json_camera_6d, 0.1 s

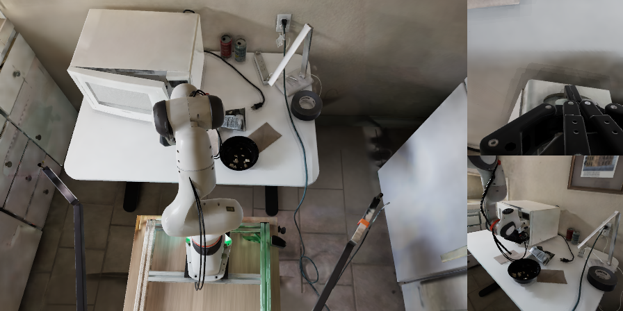R -229 -208 1650, -13 -10 99, -97 22 -11, 0. Camera 1428, 0 -45 -89
{"arm": {"position": [-0.229, -0.208, 1.650], "rotation": [0.207, 0.970, 0.126, -0.969, 0.220, -0.109], "gripper": 0.000}}

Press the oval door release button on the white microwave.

{"arm": {"position": [-0.224, -0.200, 1.613], "rotation": [0.208, 0.970, 0.124, -0.969, 0.221, -0.109], "gripper": 0.000}}
